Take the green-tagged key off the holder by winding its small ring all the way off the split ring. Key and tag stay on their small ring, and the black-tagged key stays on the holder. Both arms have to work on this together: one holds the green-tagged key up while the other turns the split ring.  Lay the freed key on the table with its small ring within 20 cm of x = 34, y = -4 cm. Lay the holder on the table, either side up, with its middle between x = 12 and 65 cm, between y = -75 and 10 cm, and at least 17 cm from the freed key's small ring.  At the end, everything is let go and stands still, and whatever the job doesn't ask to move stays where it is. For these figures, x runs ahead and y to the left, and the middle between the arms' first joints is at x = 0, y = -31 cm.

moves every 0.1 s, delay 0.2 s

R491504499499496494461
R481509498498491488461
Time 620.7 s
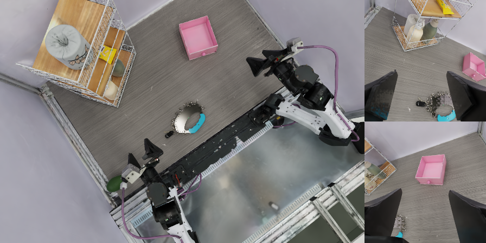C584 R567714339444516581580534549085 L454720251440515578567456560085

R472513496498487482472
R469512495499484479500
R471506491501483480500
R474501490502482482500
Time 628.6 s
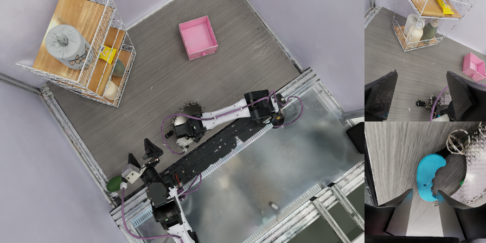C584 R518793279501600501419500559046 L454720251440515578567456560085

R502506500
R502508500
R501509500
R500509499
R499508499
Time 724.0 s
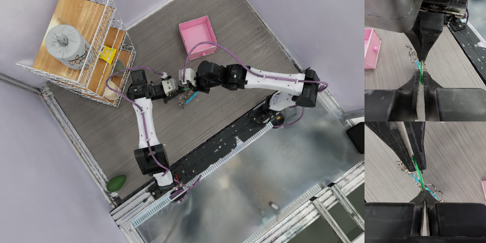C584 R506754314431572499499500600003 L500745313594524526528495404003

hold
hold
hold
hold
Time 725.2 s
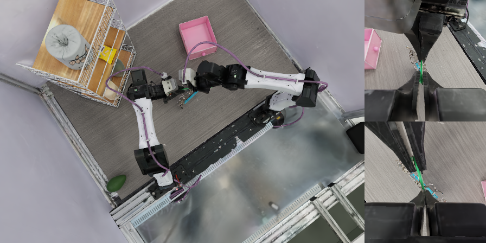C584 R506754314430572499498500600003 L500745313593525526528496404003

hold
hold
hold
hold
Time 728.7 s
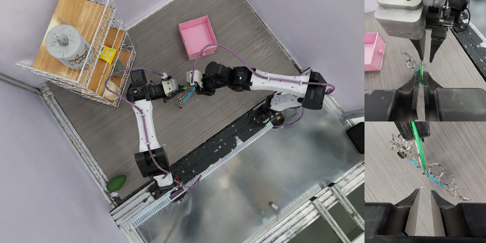C584 R512761314426567495495502600023 L500742313593524527528500404003

R482473499500487534500 L502511500497500500498
R483471498500487534500 L501511500497500500498
R483469497500486535500 L501509499497500500498
R483466497501489529500 L501509499497500500498
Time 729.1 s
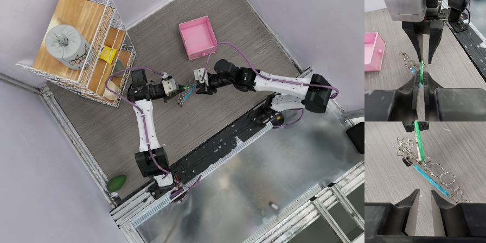C584 R512762315416553488489505599023 L500742313593524527528499404003

R485466497502491522500 L501509499497500500498
R486468496502494516500 L501508499
R490475497501495512500 L500506500
R492480497501497509500 L499505501
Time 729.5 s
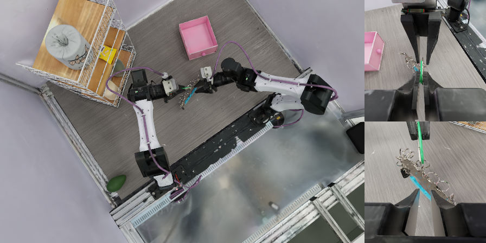C584 R510760315408534481481503598023 L500743313593524527528498404003

R493483498501497507500 L499504501
R494487499501498506500 L499504501
R496490500501499504500 L499504501
R497493501 L499504501
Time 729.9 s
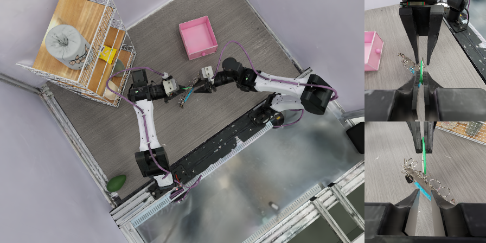C584 R509757315407529478478501598023 L500743313593524527528498404003

R498496501 L499503500
R499498501
R499498501
R499498501
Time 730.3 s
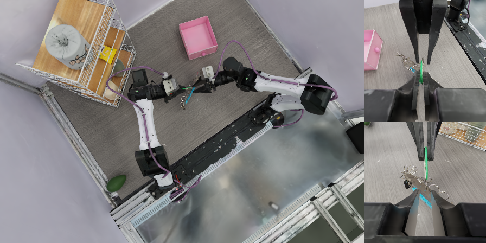C584 R508755314406526477476500597023 L500745313593525527528497404003

R499498501
R499498502
R499498501
R499498502
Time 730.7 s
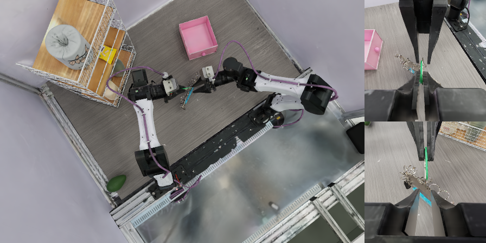C584 R508755314406526477476500597023 L500745313593525527528497404003

hold
hold
R501502500
R501503500
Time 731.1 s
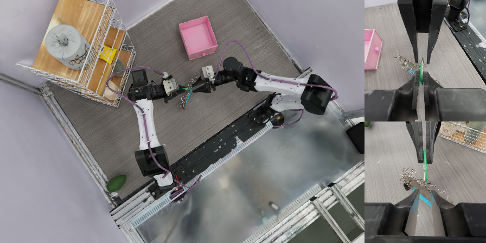C584 R508754314406525477476499597023 L500745313593525526528496404003

R501503500
R501502501
hold
hold
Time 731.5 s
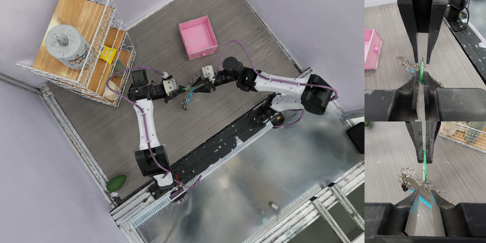C584 R508754314406525477476500597023 L500745313593525526528496404003

hold
hold
hold
hold
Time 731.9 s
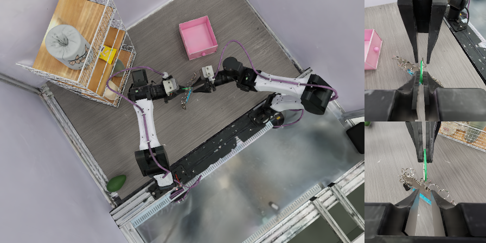C584 R508754314406526477476500597023 L500745313593525526528496404003

hold
hold
hold
hold
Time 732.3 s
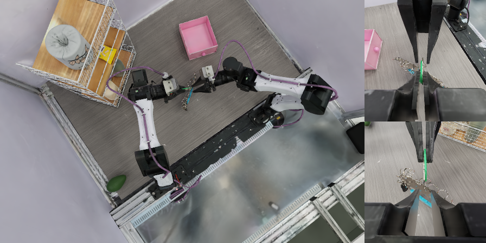C584 R508754314406526477476500597023 L500745313593525526528496404003

hold
hold
hold
hold
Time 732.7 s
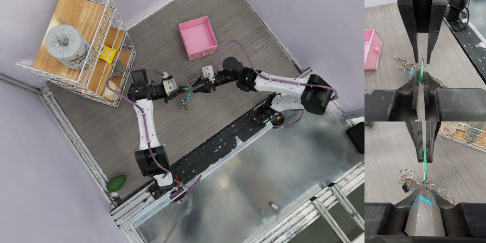C584 R508754314406526477476500597023 L500745313593525526528496404003

hold
hold
hold
hold
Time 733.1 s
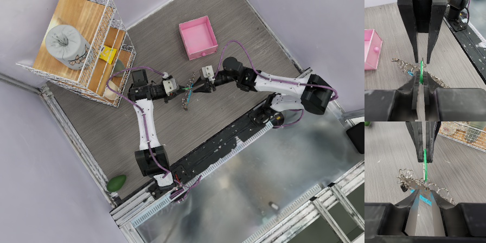C584 R508754314406526477476500597023 L500745313593525526528496404003

hold
hold
hold
hold
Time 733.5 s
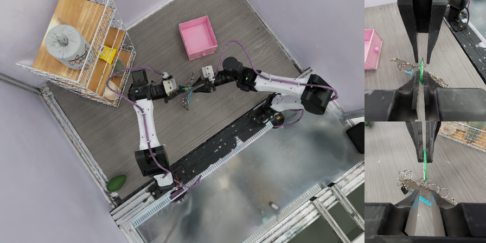C584 R508754314406526477476500597023 L500745313593525526528496404003

hold
hold
hold
hold
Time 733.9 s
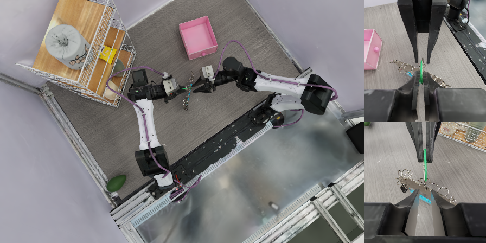C584 R508754314406526477476500597023 L500745313593525526528496404003

hold
hold
hold
hold
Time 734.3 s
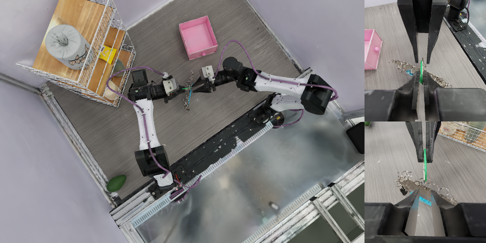C584 R508754314406526477476500597023 L500745313593525526528496404003

hold
hold
hold
hold
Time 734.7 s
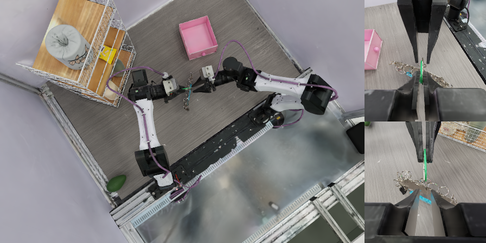C584 R508754314406526477476500597023 L500745313593525526528496404003

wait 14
R497501499498498504495
R494502498497496507495
R494503498497497507500
R496501497497497505481
R498495496498497505481
R498493497499497504489
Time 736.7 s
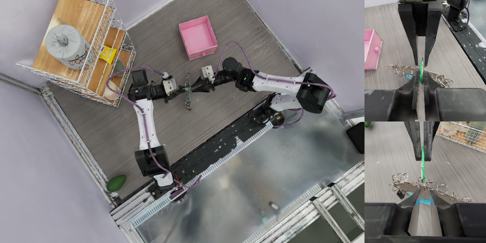C584 R507756315406523476476501597015 L500745313593525526528496404003

R499494497499498503500
R498494498499498503500
R498494498499498503500
R498495499
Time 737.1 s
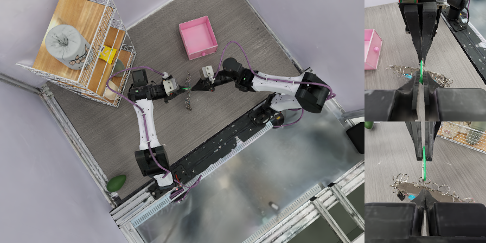C584 R507756314406521475475501597002 L500745313593525526528496404003

R499496500
R499497500
R500497500
R500498500
